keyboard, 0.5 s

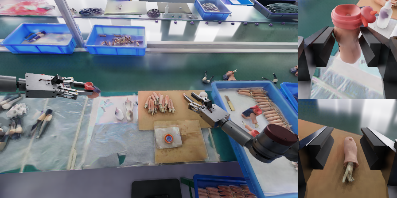R 243 530 355, -40 36 84, 90 -1 43, 34. L -259 454 332, 70 60 39, 49 0 -87, 32. Camera 563, 4 85 53, 100 -4 0

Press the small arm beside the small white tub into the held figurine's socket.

R> d2 f4 w2 k1 x1 L> x32
